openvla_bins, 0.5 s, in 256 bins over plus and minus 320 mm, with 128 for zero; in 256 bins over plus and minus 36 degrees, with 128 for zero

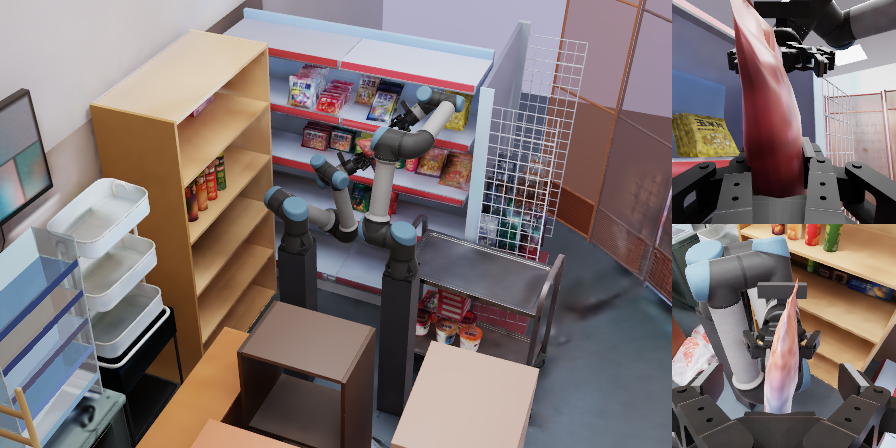R 256 -428 4000, -78 59 21, -22 -57 79, 85. L 181 -334 4045, 88 -46 -9, 22 57 -79, 27. Camera 2003, 0 -81 -59

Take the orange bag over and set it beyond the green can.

130 127 128 128 128 128 255 128 128 128 128 128 128 82
